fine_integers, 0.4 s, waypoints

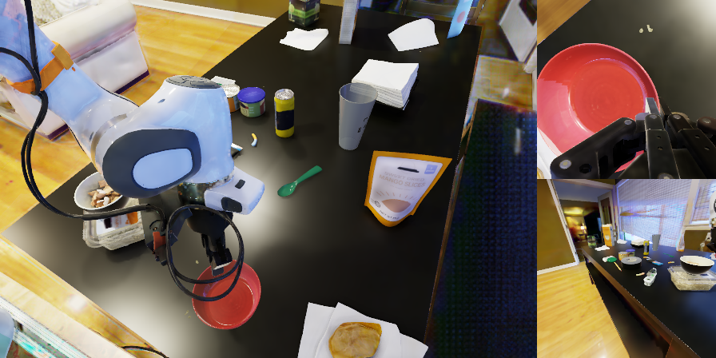R 290 -305 90, -28 -6 -96, 60 77 -22, 4. Camera 114 -525 614, 59 32 -74, 42 -90 -5
28986,-30530,8966,-9731,-27223,2240,378

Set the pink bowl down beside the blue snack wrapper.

38844,-18226,8956,-9768,-27206,2200,10
